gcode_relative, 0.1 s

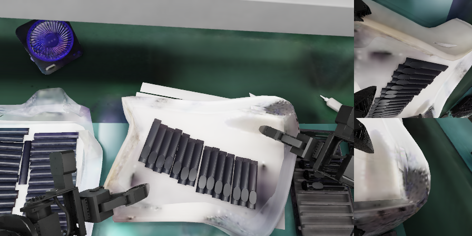R 368 -178 108, 56 35 -75, -12 -86 -49, 92. L 221 212 122, 37 -66 -65, -10 -72 68, 92. Camera 143 203 822, 35 -14 -93, -4 -99 13

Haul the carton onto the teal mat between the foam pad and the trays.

T1 G91 G1 X-0.1 Y0.7 Z0.1 A0.0 B0.0 C0.2 S92.4
T2 G91 G1 X-1.8 Y-0.2 Z-0.3 A0.0 B0.1 C0.2 S92.4
